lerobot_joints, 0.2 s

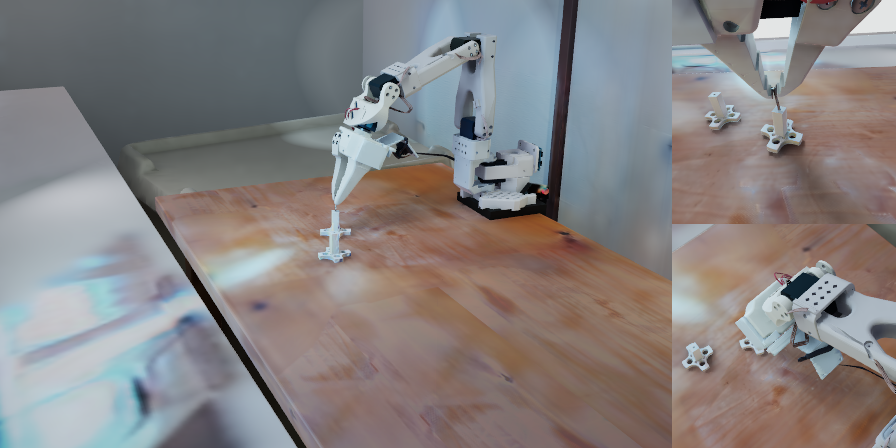R joints -6 -1 24 42 -88, 250 17 57, 43 4 -90, 8 -100 0, 3. Camera 632 1023 409, -33 -88 -35, -93 36 0
{"j1.pos": -5.7, "j2.pos": -1.3, "j3.pos": 23.7, "j4.pos": 41.8, "j5.pos": -88.2, "grip.pos": 3}

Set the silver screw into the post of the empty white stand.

{"j1.pos": -5.7, "j2.pos": -3.8, "j3.pos": 23.1, "j4.pos": 42.7, "j5.pos": -88.1, "grip.pos": 0}
